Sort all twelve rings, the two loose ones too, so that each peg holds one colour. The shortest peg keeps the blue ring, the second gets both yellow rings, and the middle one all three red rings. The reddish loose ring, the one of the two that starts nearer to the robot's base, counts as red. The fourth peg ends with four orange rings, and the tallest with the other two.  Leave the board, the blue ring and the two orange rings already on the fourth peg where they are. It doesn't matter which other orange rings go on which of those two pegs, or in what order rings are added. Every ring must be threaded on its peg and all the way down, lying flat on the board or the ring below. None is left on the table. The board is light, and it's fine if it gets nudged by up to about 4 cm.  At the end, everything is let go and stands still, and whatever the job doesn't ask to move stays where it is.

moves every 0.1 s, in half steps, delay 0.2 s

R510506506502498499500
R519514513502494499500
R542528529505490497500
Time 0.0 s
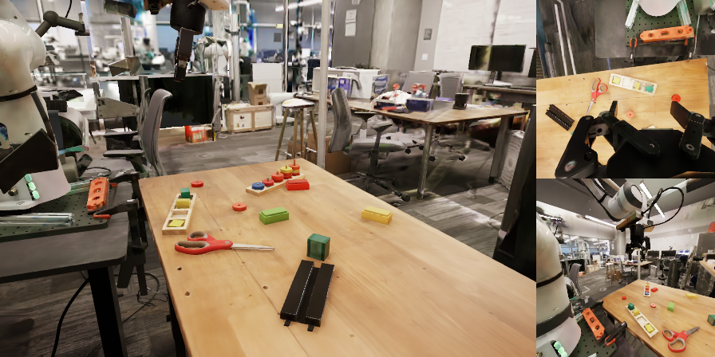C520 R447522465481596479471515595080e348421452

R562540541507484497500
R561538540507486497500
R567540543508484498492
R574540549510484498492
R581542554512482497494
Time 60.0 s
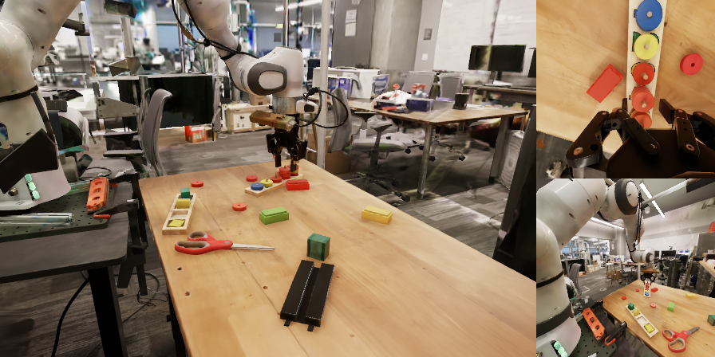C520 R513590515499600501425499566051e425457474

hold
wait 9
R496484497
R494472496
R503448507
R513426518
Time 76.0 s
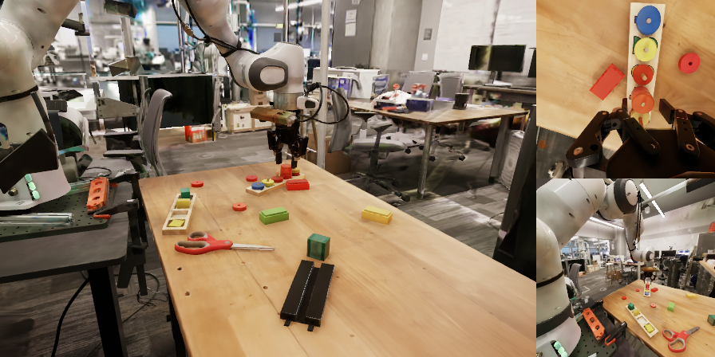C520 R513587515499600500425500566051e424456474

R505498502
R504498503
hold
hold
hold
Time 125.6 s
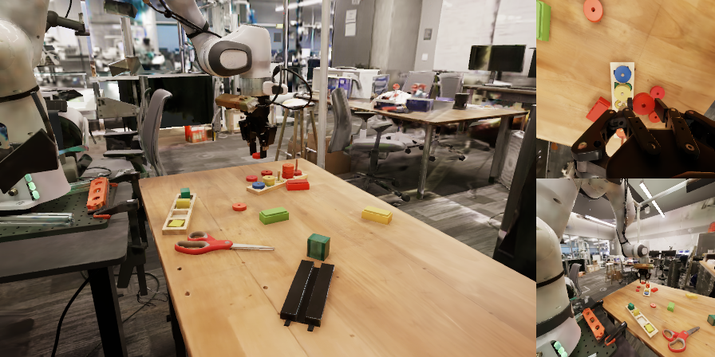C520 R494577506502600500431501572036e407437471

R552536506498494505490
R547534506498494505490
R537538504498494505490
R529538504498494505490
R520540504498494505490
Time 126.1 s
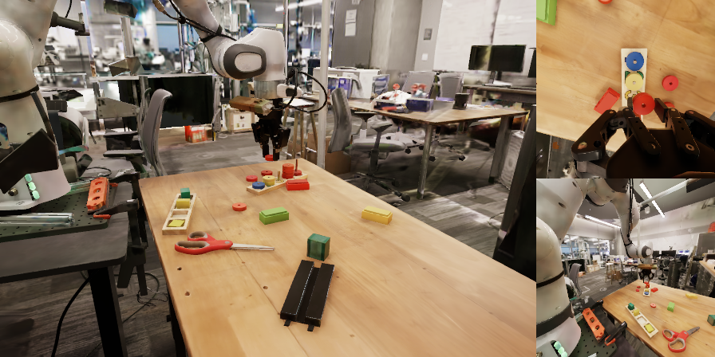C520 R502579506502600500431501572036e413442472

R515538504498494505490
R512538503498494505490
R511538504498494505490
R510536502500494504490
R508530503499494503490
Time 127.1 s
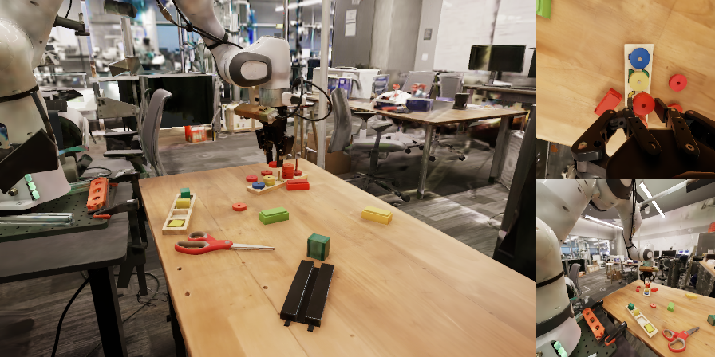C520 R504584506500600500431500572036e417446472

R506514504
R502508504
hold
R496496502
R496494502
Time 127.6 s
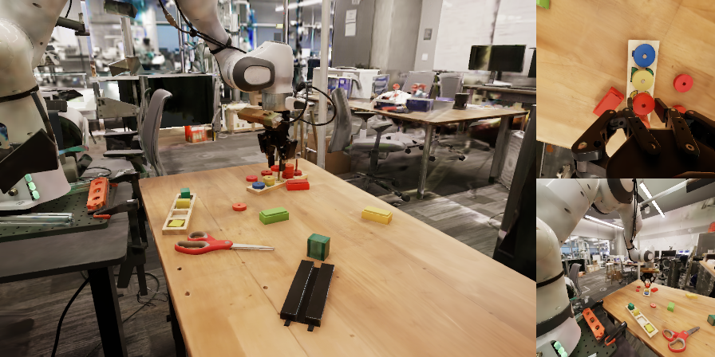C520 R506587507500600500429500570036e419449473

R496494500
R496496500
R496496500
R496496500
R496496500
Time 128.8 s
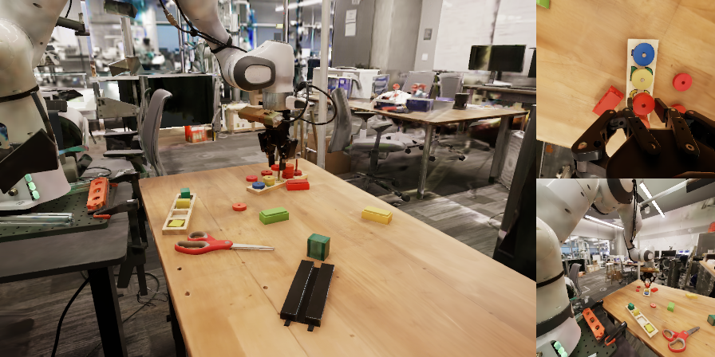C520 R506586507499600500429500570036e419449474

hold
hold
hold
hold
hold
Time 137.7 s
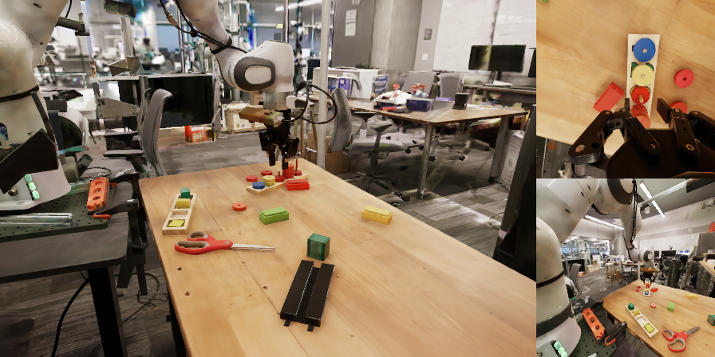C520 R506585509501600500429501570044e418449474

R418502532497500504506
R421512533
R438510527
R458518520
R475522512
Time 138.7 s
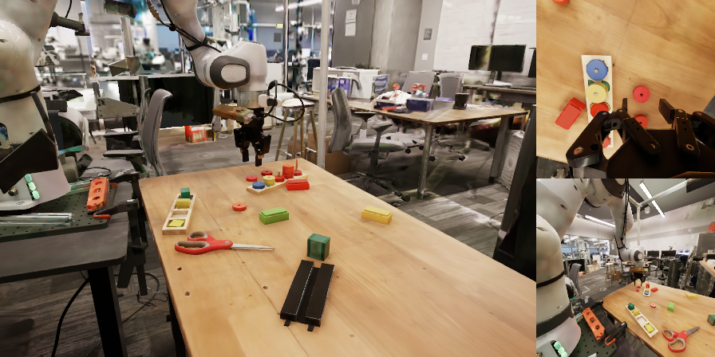C520 R487586517498600499429499570050e411442476

R506528513
R507530510
R507528510
R510522511
R510516511
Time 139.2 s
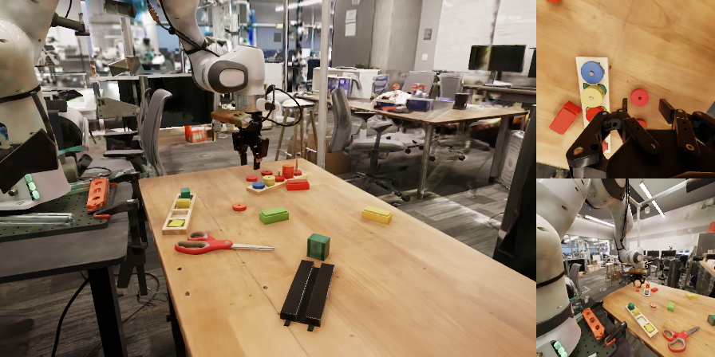C520 R485589517498600499429499570050e412443477

R511512510
R511510510
R511510510
R511508508
R510508506
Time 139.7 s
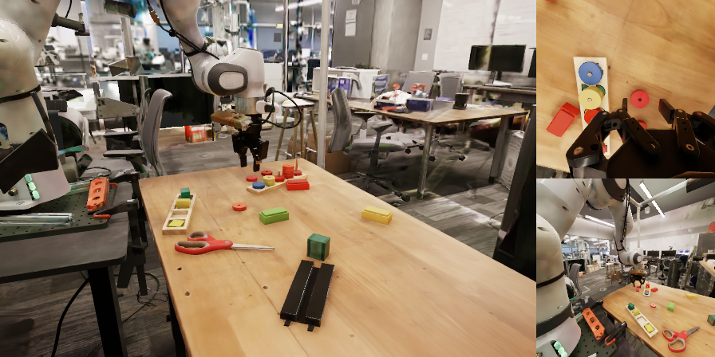C520 R485591517499600500429499570050e413444477

R511504504
R507502501
R504500498
hold
hold
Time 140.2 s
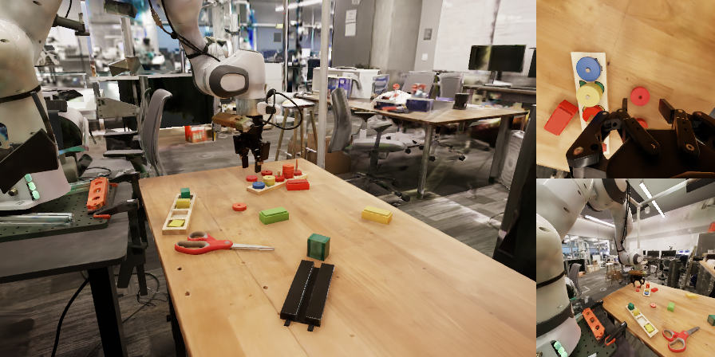C520 R487592519500600500429500570050e414445478

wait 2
R498508501
R498516501
R497524499
R500526500
R503526501
R503524501
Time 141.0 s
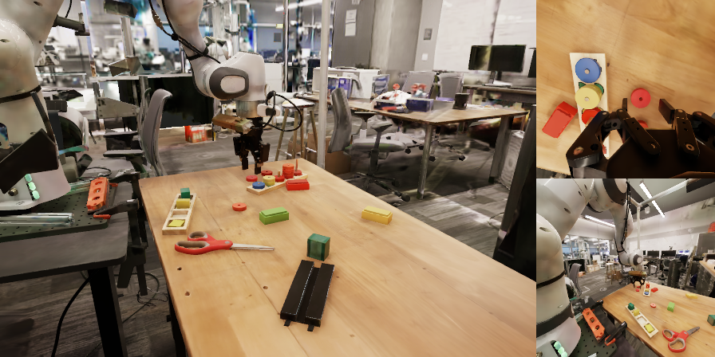C520 R486594518499600499429500570050e414446479

R504522503
R504522503
R505516502
R505510502
R504506500
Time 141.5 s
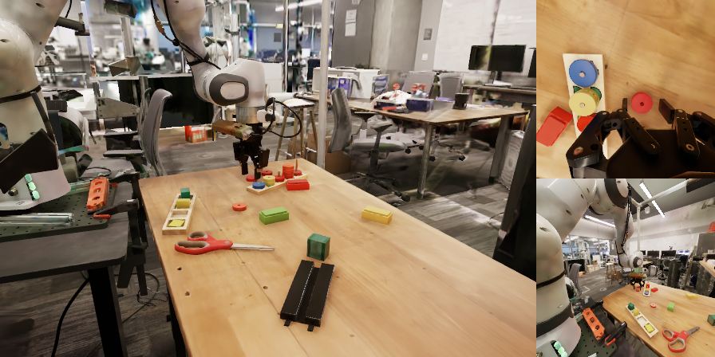C520 R486598518499600500429500570050e416448480

R504502500
hold
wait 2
R500502500500500500475
R500502500500500500475
R500500500500502500477
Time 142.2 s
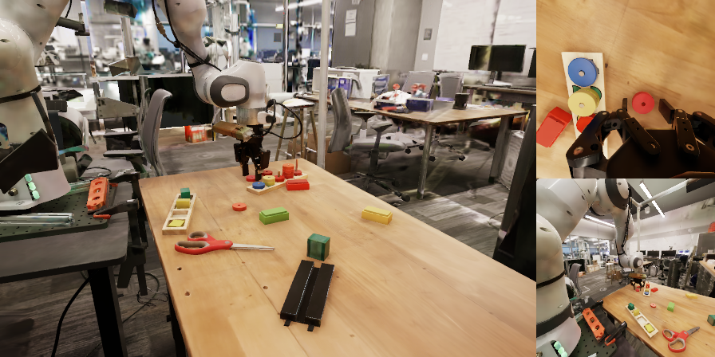C520 R487598518499600500429500570049e417449480

R500500500500502500486
R500500500500500500490
R500500500500500500490
R500500500500500500490
hold
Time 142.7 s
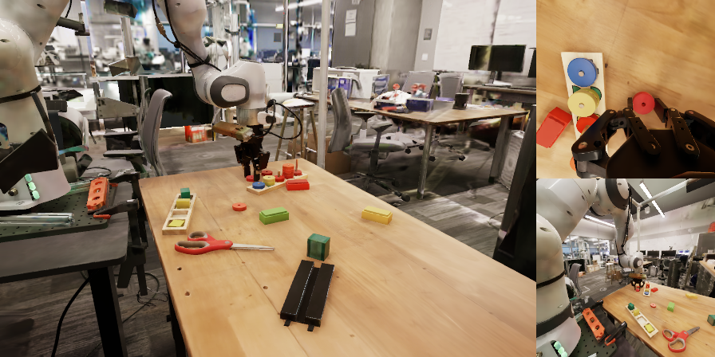C520 R487599518500600500429500571035e417449480

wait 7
R500488500
R500474500
R499446498
R496420497
R513396485
R527382469
R546404456
R557436448
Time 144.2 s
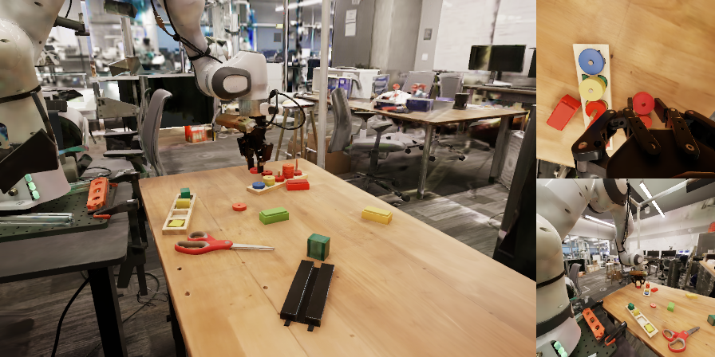C520 R490590519502600500430501571035e414446478

R556466449499496507490
R535488466499496507490
R528504475501494506490
R524512484501494506490
R524516484502494508490
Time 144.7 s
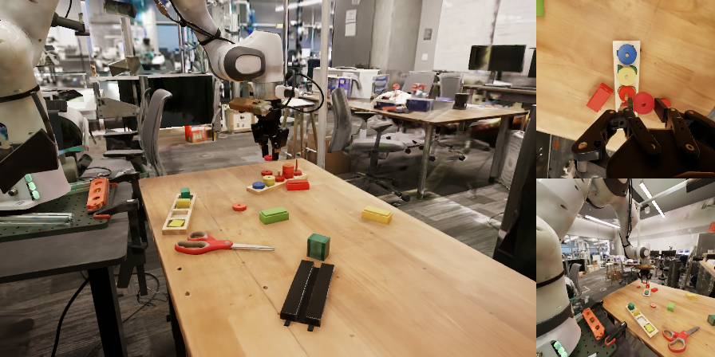C520 R502580511503600500431502572035e414444474

R524514484502496508490
R516514488500496509490
R508514494501496506490
R503514496501494506490
R499512498501494506490
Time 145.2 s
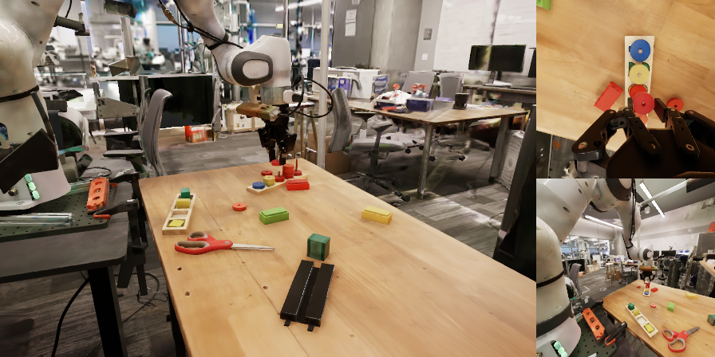C520 R507583509503600500431502572035e417447473

R499512498501494506490
R497514499501496506490
R496510497501496506490
R496506497500496504490
R496502497502496504490
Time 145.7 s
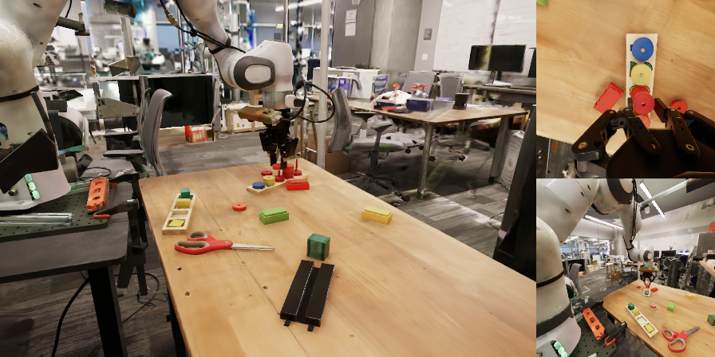C520 R507586509502600499431502572035e419449474

R497498499502496504490
R497496499502496504490
R497496499502496504490
R497496499
R495498498
R494498501
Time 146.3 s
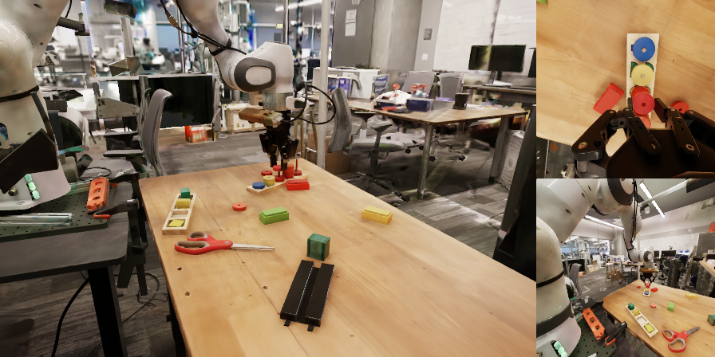C520 R507587508502600499430502571035e419450474

R495498503
R495498504
R498498505
hold
hold
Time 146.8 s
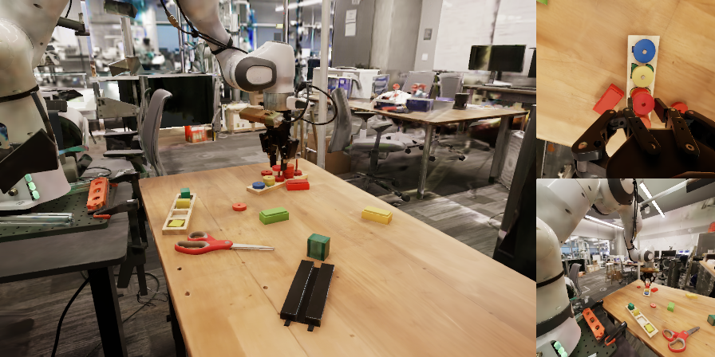C520 R507587508500600500429500571035e420450474

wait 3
R500502500
R503504501
R504508500
R505510502
R505510502
R505512502
R505508502
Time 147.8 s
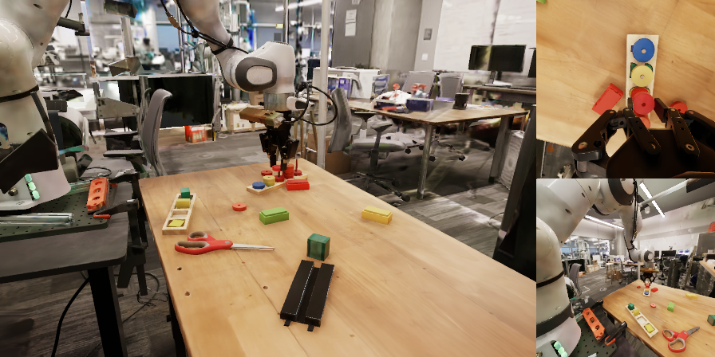C520 R507587508500600500430500571035e420450474

R505506502
R504504500
R503504501
R503504501
R503504501
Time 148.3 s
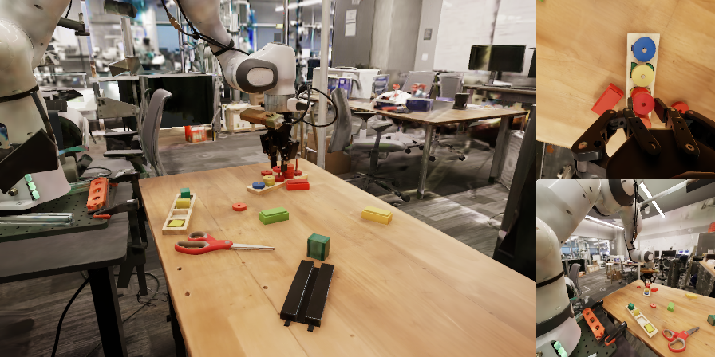C520 R507588508499600500430500571035e420451474

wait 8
R500502500
R500506500
R500512500
R500516500
R503520501
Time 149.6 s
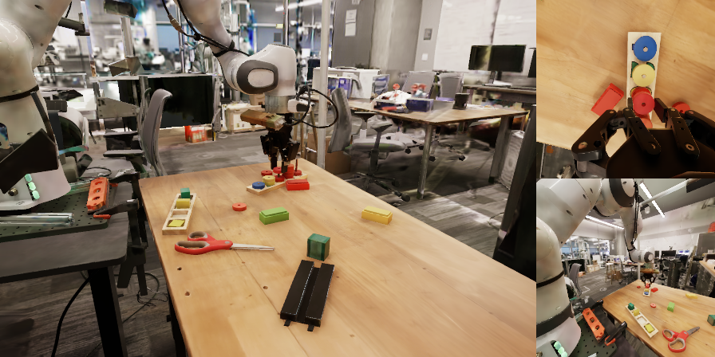C520 R507589508499600500430499571035e421451474

R503522501
R503522501
R504516500
R505510502
R505506502499500498515
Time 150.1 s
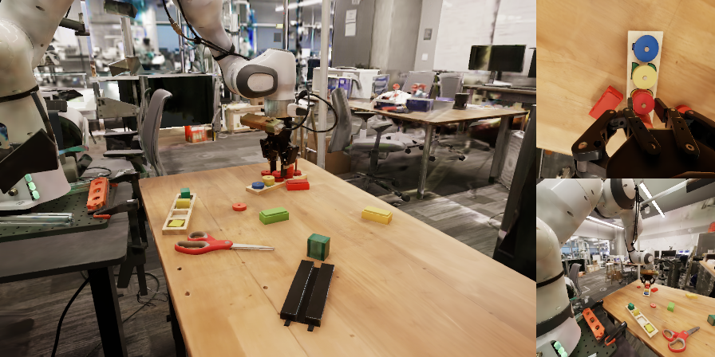C520 R507592508499600500430499571035e422453474

R505502502499500498515
R504502500499500498515
R504502500499500498507
hold
hold
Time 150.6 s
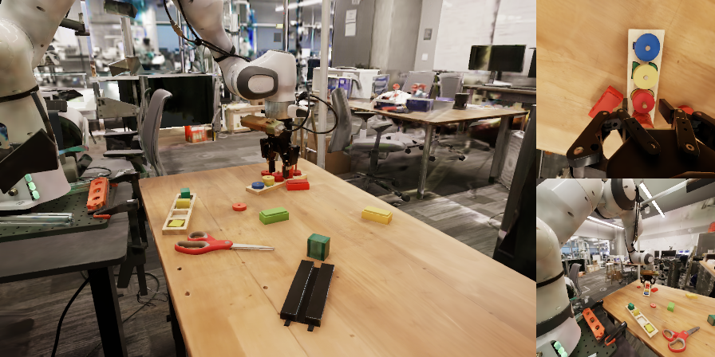C520 R507592509499600500430499571050e422453474

hold
hold
hold
hold
hold
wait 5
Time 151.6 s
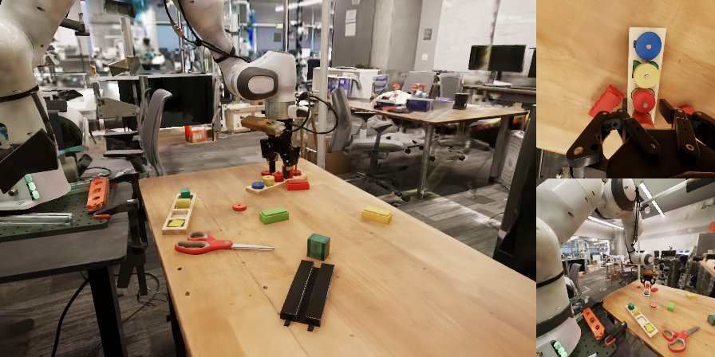C520 R508593509500600500429500571050e422454474

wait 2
R493484499
R488470497
R505440511
R520414524
R536424543
R541448554
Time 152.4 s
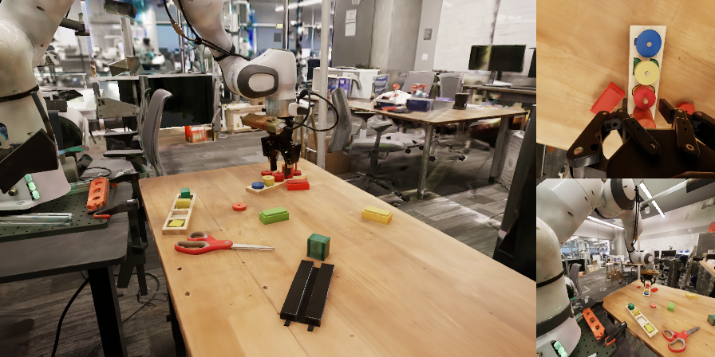C520 R509590510501600500430501571050e422453475

R542476555
R535498545499500507500
R530522535499500507500
R524534522499500507500
R517536516499500507500
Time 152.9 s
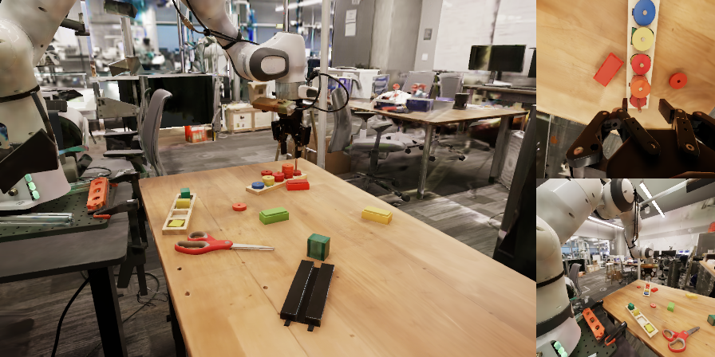C520 R517581519503600500430502571050e422454477

R512532512499500507500
R508524512499500507500
R504516509498500505500
R501514506498500505500
R497514504498500505500
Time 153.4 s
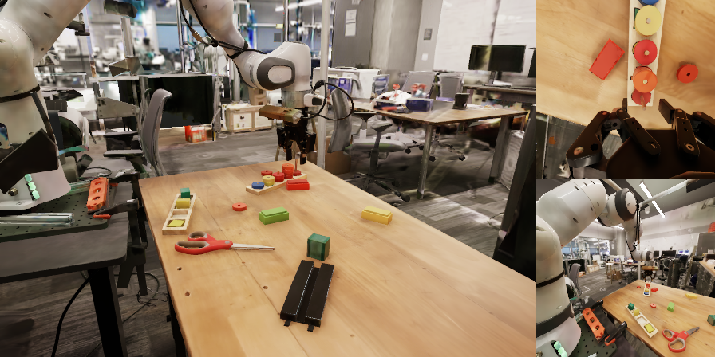C520 R521587522502600500430501571050e426461479

R496516502499500507500
R496514500499500507500
R496510500
R493504499
R493500499
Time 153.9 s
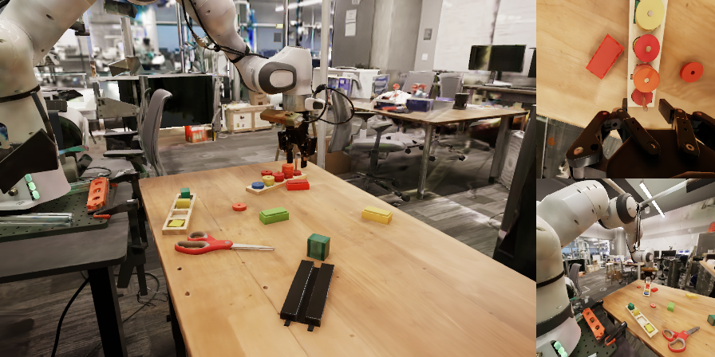C520 R522590523502600500430501571050e427464480

R493498499
R493498499
R493498499
R496500500
hold
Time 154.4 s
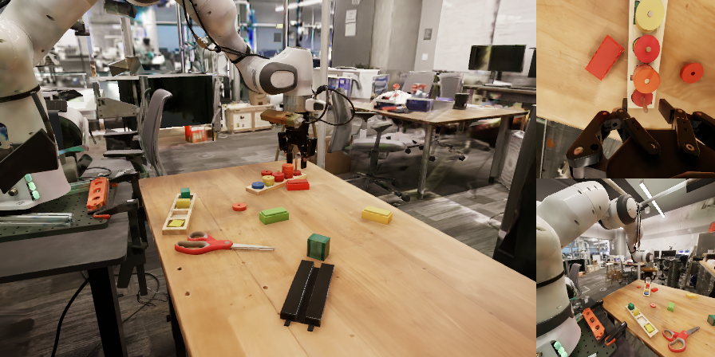C520 R522590522501600500430501571050e427464480

hold
hold
hold
hold
hold
hold
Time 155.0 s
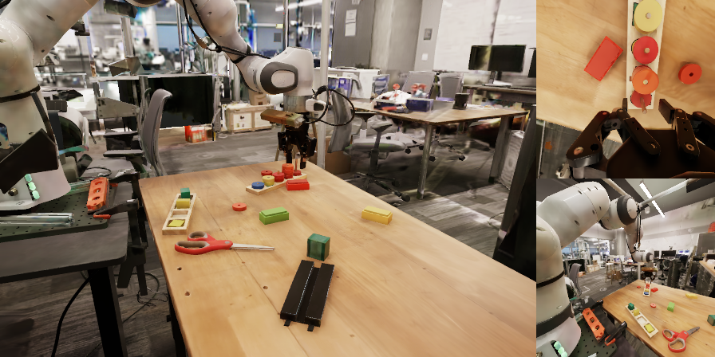C520 R521590523499600499430500571050e428465480

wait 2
R499506503
R499514503
R499520503
R501522502
R504524503
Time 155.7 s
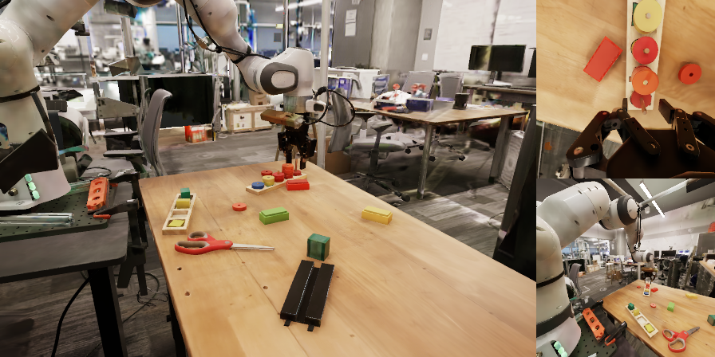C520 R521591523499600500430499571050e428465480

R505518502
R508516503
R508516503
R508512503
R508510503
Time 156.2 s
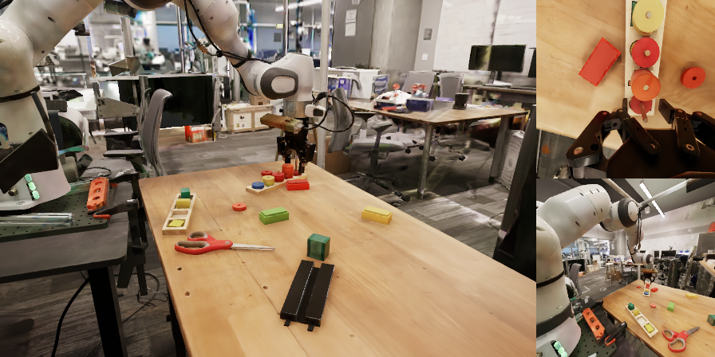C520 R520594522498600499430499571050e429467480

R509506505
R511504504502500495500
R511502504502500495500
R508502503
R508504503502500495475
R505504502500500496475
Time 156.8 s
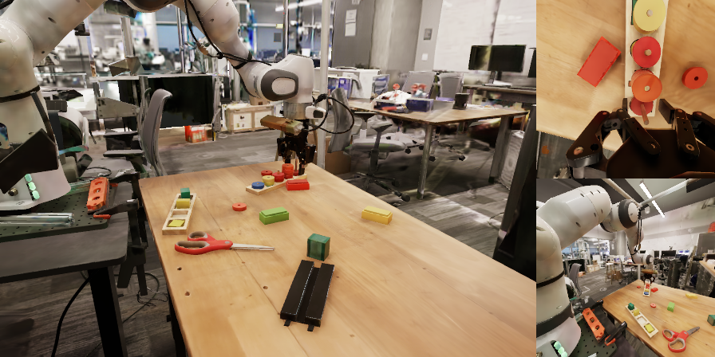C520 R520595523498600499430499571050e429468480

R502504499501500497477
R499502498499500498486
R496500497500500500489
R496500497500500500489
R496500497500500500489
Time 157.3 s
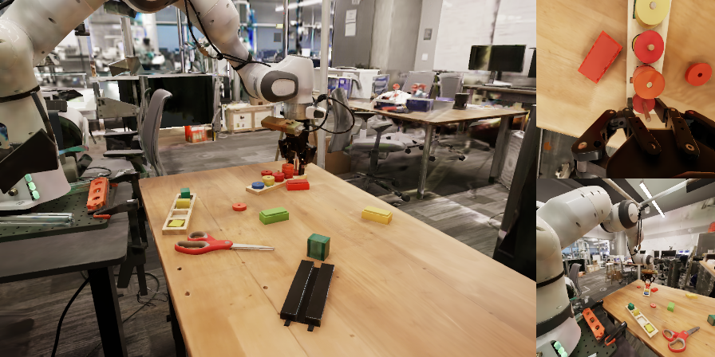C520 R522595523500600500430500571035e429468480

R496500497
R496500497
R496500497
R496500497
R496500497
R496500497
R496500497
R496500497
R496500497
R496500497
R496500497
R496500497
R486488493
R478474491
R478456491
R480438492
R486422493
R486416493
R483416493
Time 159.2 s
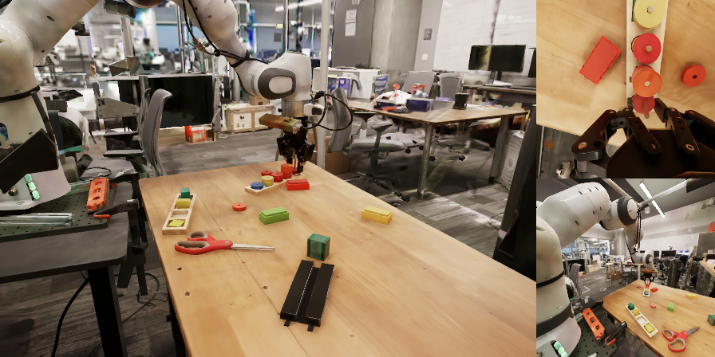C520 R521592523501600501430500571035e428465480

R480416492498500505490
R469426477497500508490
R460436463497500508490
R440458444497500508490
R426476433499500507490
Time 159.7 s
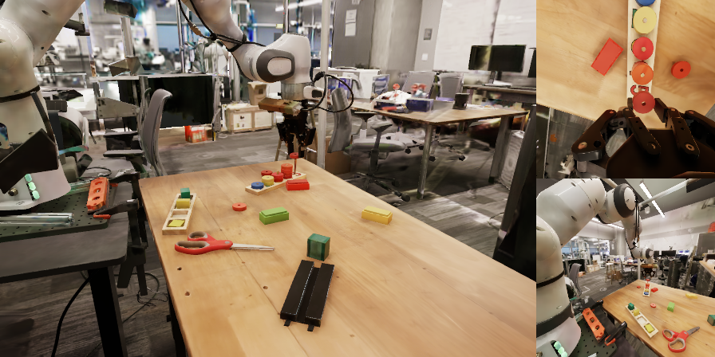C520 R521580522503600501430501571035e424457478

R422486433498498505490
R435500447
R446510461
R461514474
R471512481
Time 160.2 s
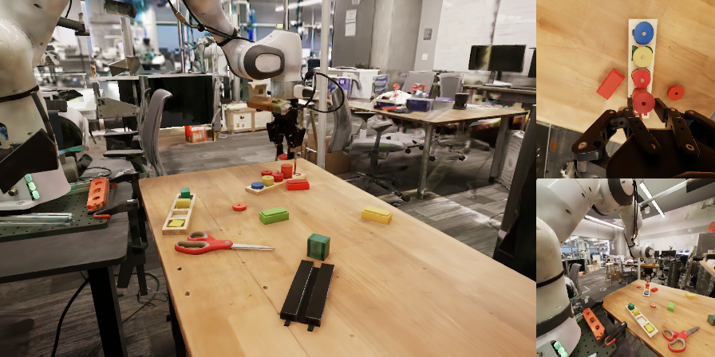C520 R511580512500600499430501572035e419450474

R483510488
R491504491
R497502495
R501502497
R504506498
